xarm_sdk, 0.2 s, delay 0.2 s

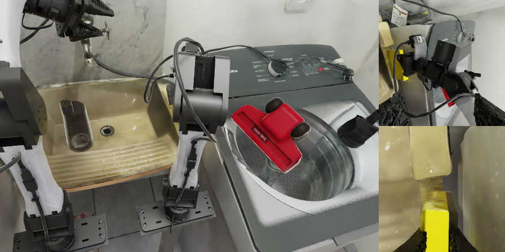R 343 -246 591, 31 -6 -95, -5 -100 5, 17. L 351 -22 899, 18 -87 -47, -15 -49 86, 63. Camera -250 1 1253, 57 -29 -77, -29 -95 14
right.set_servo_cartesian([342.6, -245.6, 591.3, 177.2, -18.4, -1.8])
right.set_gripper_position(156)
left.set_servo_cartesian([351.3, -22.2, 899.2, 118.5, -12.8, 4.7])
left.set_gripper_position(571)

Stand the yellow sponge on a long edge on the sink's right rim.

right.set_servo_cartesian([340.9, -241.0, 590.5, 177.8, -18.0, -2.0])
right.set_gripper_position(270)
left.set_servo_cartesian([351.6, -22.2, 899.3, 118.5, -12.9, 4.7])
left.set_gripper_position(566)
